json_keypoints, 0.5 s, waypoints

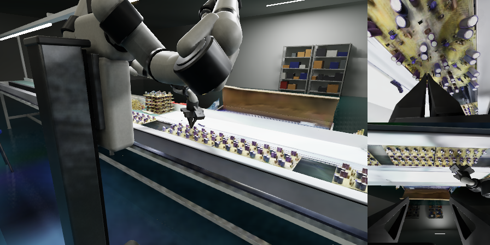R 274 -245 313, 54 1 -84, -2 100 0, 89. L 426 -12 23, 6 9 -99, -86 50 -1, 3. Camera -376 -634 334, 74 62 -28, 64 -77 0
{"right": {"points": [209.1, -245.5, 413.2, 275.3, -299.4, 312.7, 273.5, -190.1, 312.4]}, "left": {"points": [418.2, -22.7, 142.6, 416.0, -6.1, 23.2, 435.6, -17.5, 23.4]}}

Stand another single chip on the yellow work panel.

{"left": {"points": [417.5, -22.8, 132.1, 417.3, -6.7, 12.8, 434.4, -17.1, 13.0]}}
